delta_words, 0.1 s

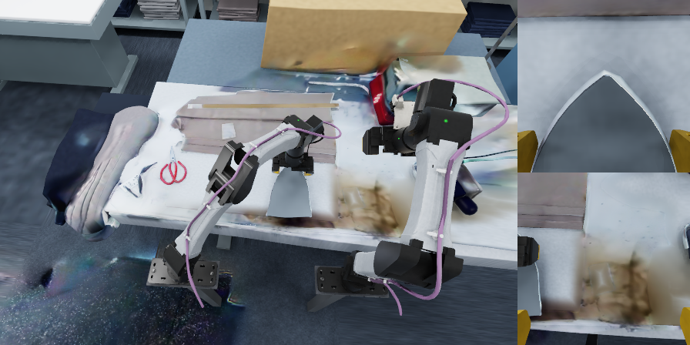R 331 610 430, 4 88 47, 100 -2 -4, 93. L 113 883 513, 3 100 3, 100 -2 -10, 84. Camera 926, 0 87 50, 100 0 0

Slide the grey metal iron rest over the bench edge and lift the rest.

R right 0 L right 8 down 20 near 23 tipnear 1 cw 6 tipleft 2 close 10
